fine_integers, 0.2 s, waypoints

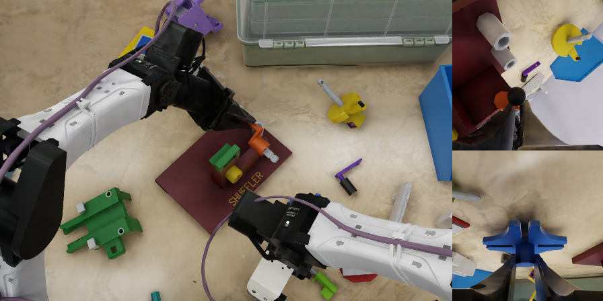R 196 -131 38, 21 -15 -97, 53 85 -2, 22. L 363 -22 95, 13 -65 -75, 57 -57 59, 10. Camera 1 1 849, 38 1 -93, 0 -100 -1
19582,-13057,3830,7894,27860,-1334,2171,36298,-2198,9463,22905,7805,-1213,969

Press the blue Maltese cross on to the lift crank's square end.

19899,-12569,5189,7936,27797,-897,0,36298,-2197,9463,22905,7808,-1215,0
